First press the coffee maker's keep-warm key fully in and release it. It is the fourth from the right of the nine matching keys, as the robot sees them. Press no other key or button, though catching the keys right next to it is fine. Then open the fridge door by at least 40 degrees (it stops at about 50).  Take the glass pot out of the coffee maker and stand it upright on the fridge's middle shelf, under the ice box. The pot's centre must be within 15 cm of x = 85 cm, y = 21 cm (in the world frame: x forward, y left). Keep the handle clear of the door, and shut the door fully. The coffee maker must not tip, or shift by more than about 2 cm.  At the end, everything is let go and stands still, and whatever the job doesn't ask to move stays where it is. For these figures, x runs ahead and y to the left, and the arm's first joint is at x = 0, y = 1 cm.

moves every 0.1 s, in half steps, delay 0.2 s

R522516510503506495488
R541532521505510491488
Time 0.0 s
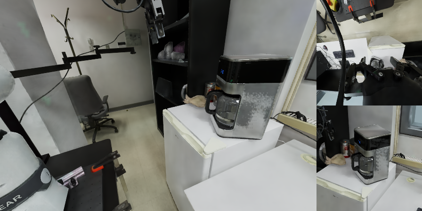C525 R500500363518598492479512597087e394431294

R563548531508516485472
R575558534509518482481
R579558533509520482483
R581556531507520481474
R582554533507520481482
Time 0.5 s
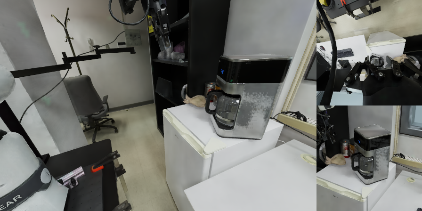C525 R510509369525597496488508599055e400431297

R579552533507520481484
R581552534509520482475
R582552536510520481481
R580550537510520481484
R583550537510518481481
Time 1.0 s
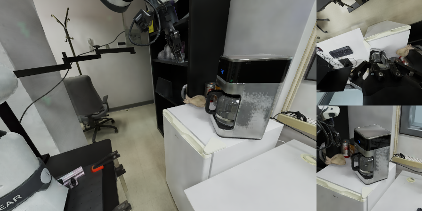C525 R522518374534594497498504600025e410430301

R585548539510518484487
R587544539510518484490
R593542542510516487493
R598542543510514487494
R598542543511514488500
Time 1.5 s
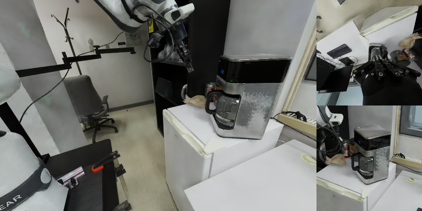C525 R534528379543590497509499600004e423432305

R596540540509512489500
R589534535509510492500
R581528531508508494500
R573520528506506492500
R562514524505506493500
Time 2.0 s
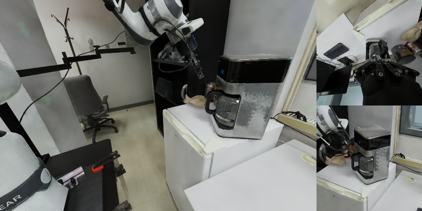C525 R548537384548588497516494599000e438436309

R552510522505504493500
R544506521505504493500
R538502518503504495500
R537502516503504495500
R536502515503502495500
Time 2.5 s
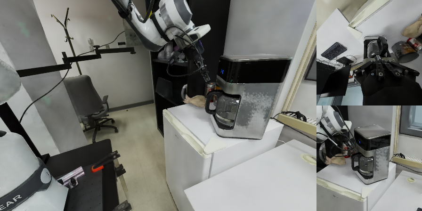C525 R554540386549587498518493598000e445439310

R534502513503502495500
R532502513503502495500
R526500512
R522496510
R519494510
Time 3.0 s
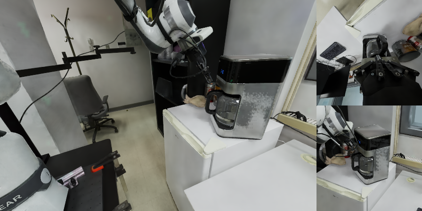C525 R557541387550587498519492598000e447440311

R518494509
R518494509
R514496507
R509498505
R505500503
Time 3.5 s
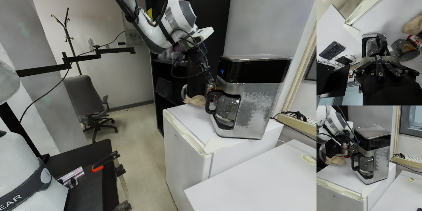C525 R559541388551586498519491598000e448441312

hold
hold
hold
hold
R505498496
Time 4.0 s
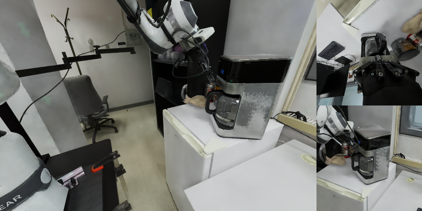C525 R560541388552586498519490598000e449442312

R510500497
R515500496
R519502497
R519502497
R517502499
R517502499
R519502497
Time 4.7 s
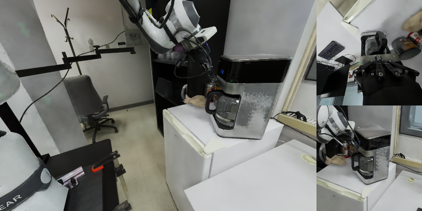C525 R563541387552585498520490597000e451442312

R516500497
R517500496
R519500495
R516500494
R516500494
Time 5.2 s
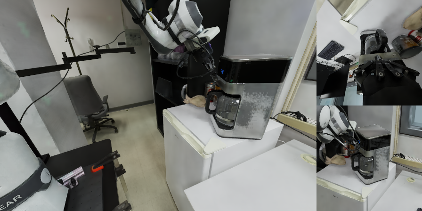C525 R565541387552585498521489597000e452443312

R516500494
R516500494
R516500494
R516502494
R519500492
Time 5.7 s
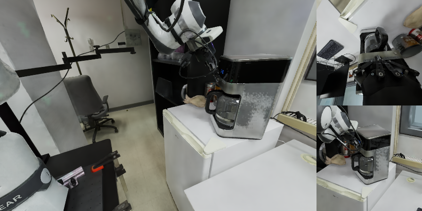C525 R567541387552585499521489597000e453444313

R500500500500500500500
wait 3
R473500512
R447500524
R447502521
R452506540497492503500
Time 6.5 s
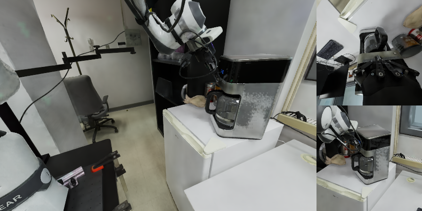C525 R566541389553585499520488597000e453444313

R465506552494486505500
R474508566494480508500
R484514581491476511500
R492522587489474512500
R498526591489474515500
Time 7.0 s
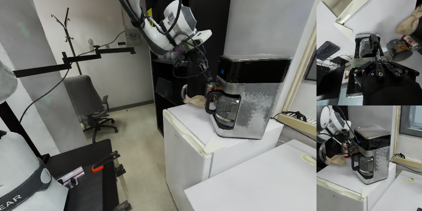C525 R560542400552585503513489599000e454446317

R485538588489476515500
R473546583490476513500
R460550577490476513500
R447554565490478513500
R439554551492480512500
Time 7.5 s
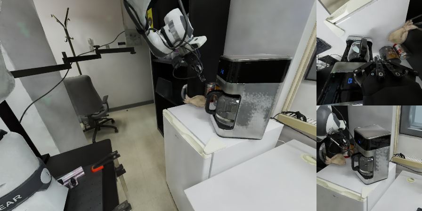C525 R556550418547588508497493600000e459453323

R434554542491482511500
R430552538492482509500
R429554536491482508500
R426554533491482508500
R422556531492482506500
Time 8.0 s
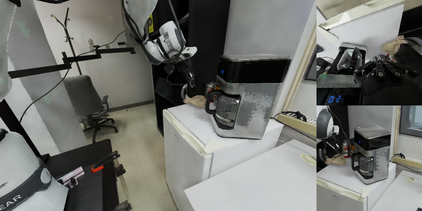C525 R546559427542590509489495599000e461457328

R422558531494482508500
R422556531495482507500
R422556531495482507500
R422556531495482507500
R420556533495482507500
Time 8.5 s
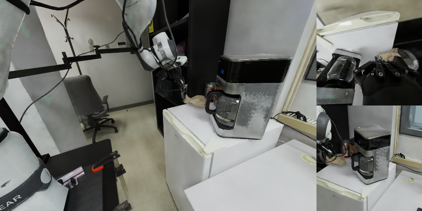C525 R533570434538592509479499598000e461460333

R423558533498484507500
R423560533498484507500
R428562532498486507500
R447568524498488504500
R467568517498492504500
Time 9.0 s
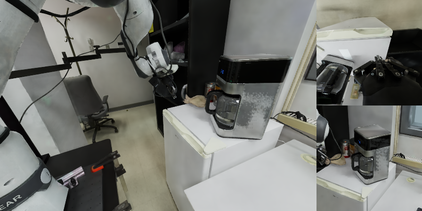C525 R519583442534593511469500595000e461465338

R485564513
R499554511
R503540513
R506530513
R505524512
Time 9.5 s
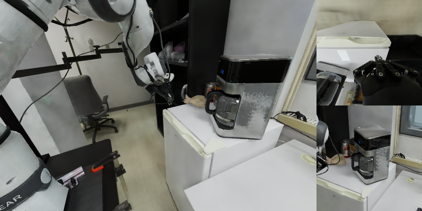C525 R515594443532594511466501594000e462470342

R506520510
R506518508
R506516508
R506516508
R506516508
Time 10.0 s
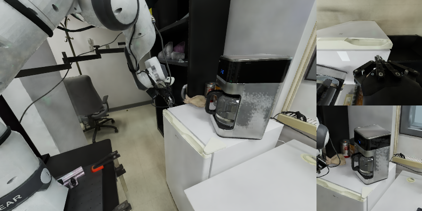C525 R516599444532594511466501594000e463474344

R504510507
R502504506
R502498506
R502496506
R502496506
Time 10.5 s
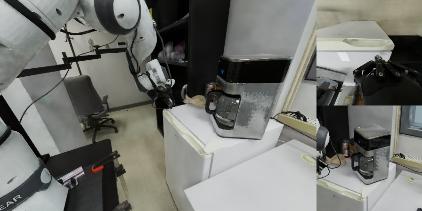C525 R517601444532594511466501594000e464476344

R501496504
R500498503
hold
hold
hold
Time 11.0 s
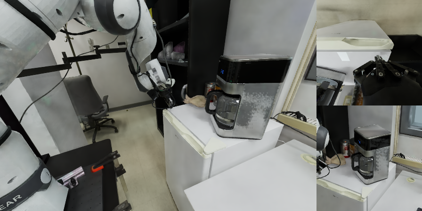C525 R517601444532594511466500594000e464476345

hold
R500504500
R498510501
R498514501
R497520503
R500522503
R500518503
R503518503
R503516503
R503516503
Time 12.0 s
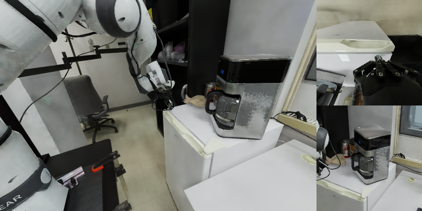C525 R516604444532594511466500594000e464478346

R501516502
R501516502
R501514502
R501516502
R500500500
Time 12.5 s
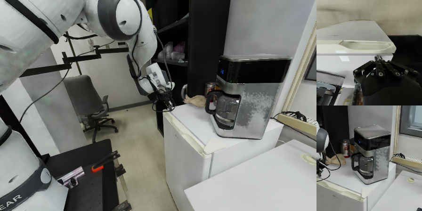C525 R516606445532594511466500594000e464479346

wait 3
R488502495
R475506492500498503500
R462508485498496504500
R450510477498494504500
R433512467497492505500
R416514456495490509500
R400514443493490511500
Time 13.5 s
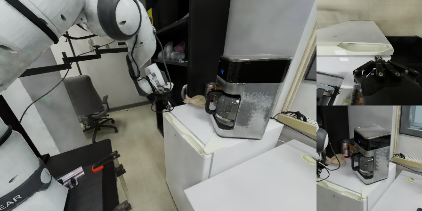C525 R513607445531594513464499593000e463478347

R394512435492488512500
R399504436493490511500
R401496429493488511500
R403490425493488511500
R409486425493488511500
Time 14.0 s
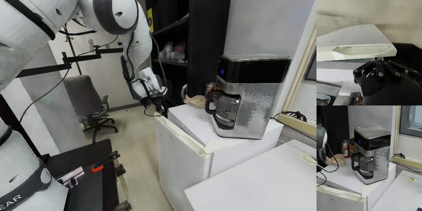C525 R497612439524596512458499591000e462474346

R408484418493488511500
R408482415492488512500
R413482414492488509500
R414482410491486511500
R416482406491486511500
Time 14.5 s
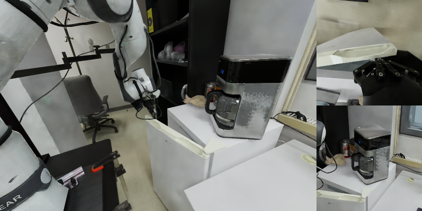C525 R482613429517598510452499588000e459468342

R422482406492486509500
R424480402492484509500
R425480398492482509500
R429480400492482509500
R433480395491482511500
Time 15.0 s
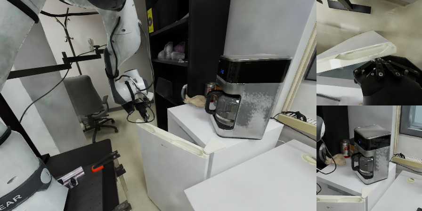C525 R470613418512599508447499585000e458462339

R433480392491482511500
R438480395492482509500
R440480391492482509500
R443480388491482508500
R449480392491482508500
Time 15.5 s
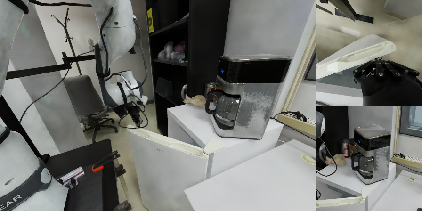C525 R459613404505600505441499580000e456457334

R454480395492484506500
R458480400492484506500
R472460432494488505500
R485438463497490503500
R501416494497492500514
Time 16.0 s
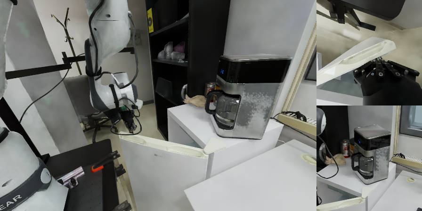C525 R451612390499600501435498576000e454451328

R512404508496494498512
R514412504493494495540
R513424497491494495540
R509452482491494495540
R504472473490494498539
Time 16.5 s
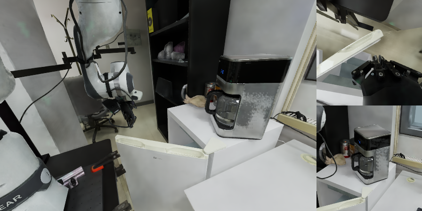C525 R453599397498600504435496576021e451446322

R500488469492494499530
R499494467492494499522
R497496466492496499512
R496496467492496499500
R497494471492496499500
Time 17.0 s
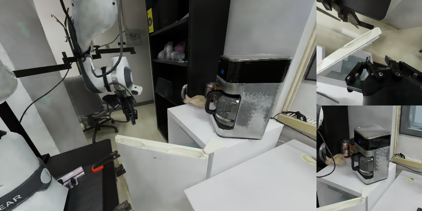C525 R454596397499600503434497575062e448444320

R499494480494496499500
R501494489
R502496496
hold
hold
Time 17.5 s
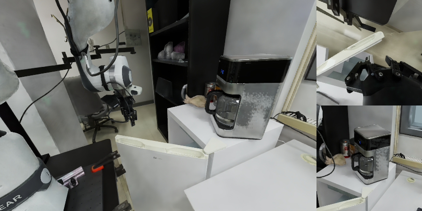C525 R453595393499600499433500574061e447443319

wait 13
R512500508502506499500e504504505
R550496523501518494500e508508509
R608490542500536487500e515516518
R671482558498558478500e520524530
R725472567498576470500e526534543
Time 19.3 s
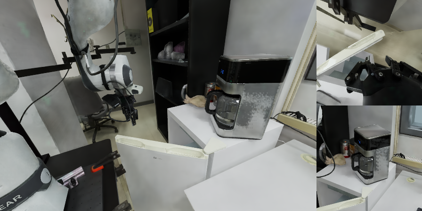C525 R462594396503600500440502580061e448444320

R767458566498590463500e529542554
R696470550500568472500e523536546
R712460542500572466500e522540552
R730442529501578457500e519542557
R764412519502588449500e514546564
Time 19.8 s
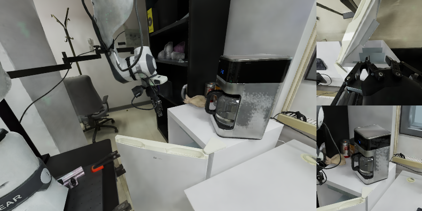C525 R504586403520598494483509598061e451448325

R700428518502564459500e510536552
R687418515503560456500e507538552
R666412512505558456500e504536551
R657406510504554455500e501534548
R622420512505540462500e499528540
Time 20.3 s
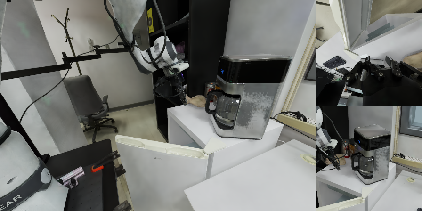C525 R542570402539591483528506596061e452452332

R574450514502524475500e502522530
R538478515502514483500
R520492512498508488500
R513496510499506490500
R514494507498504491500
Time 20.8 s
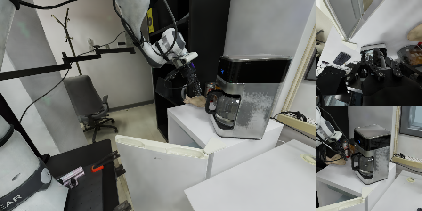C525 R552563403545587479540501592061e452455335

R514490507498504491500
R511492507499502493500
R507494505
R503498503
hold
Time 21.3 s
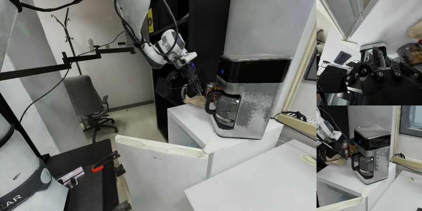C525 R554562404548585478541500591061e452456336

hold
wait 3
R522510489499498498495
R543518480497498497495
R561526473497498497491
R568530475500496497494
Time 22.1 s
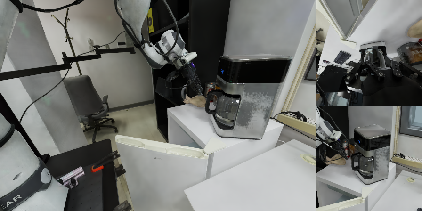C525 R556563402549584476542501591055e454457337

R561528483
R554524489502494499500
R546516496502492499500
R538512499503492500500
R534510503503490500500
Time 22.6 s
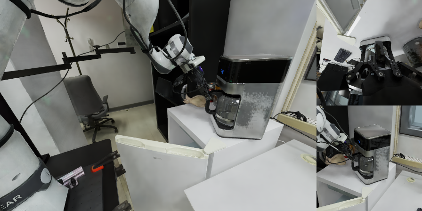C525 R565567397550582474543502590050e457460337

R527508504504492502500
R524506504504492502494
R524506504504492502494
R525506502504492502500
R525506502504492502500
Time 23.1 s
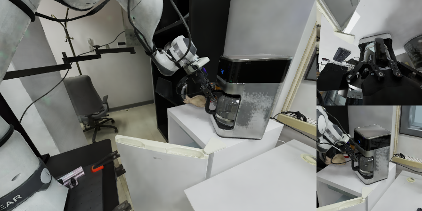C525 R569568396551582474543501590044e459462338

R521506503503492503500
R515506506503492503500
R511504507503492503500
R508504506503492503500
R508504506503492503500
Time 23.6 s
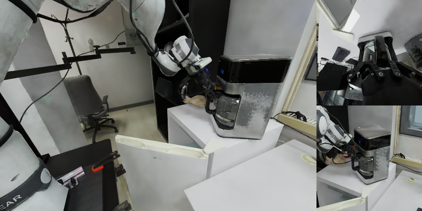C525 R571568395551582475543501590044e460463338

R508504506503492503500
R507504505504494502500
R505504503
R501504502
R499504498
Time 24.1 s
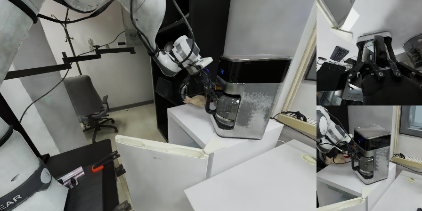C525 R572568396552582477540500592044e460463337

R497504500
R496504498
R496504498
R496502498
hold
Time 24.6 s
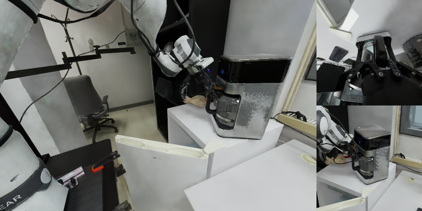C525 R572568396552583478540500592044e461464337

hold
R496502498500500500460
R496502498500500500460
R497502497498500501460
R497500497500500500469
R497500497500500500469
R497500497500500500469
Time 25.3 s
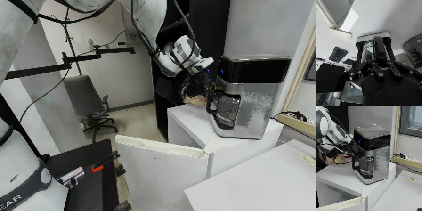C525 R572568396551583478540500592031e461463337

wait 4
R499496496
R498494494
R498490494
R496488493
R482488494
R469486497499500498490
R450486500497498497490
R434486503496496495490
R420484507498496494490
R411482509499496496490
R397482511
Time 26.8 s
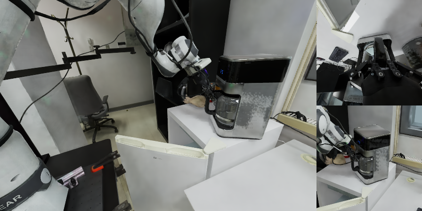C525 R567569396552583478537501593030e458461337

R388480513501498494490
R385478512501500494490
R385474512501500494490
R406472509501500494490
R407470504499500493490
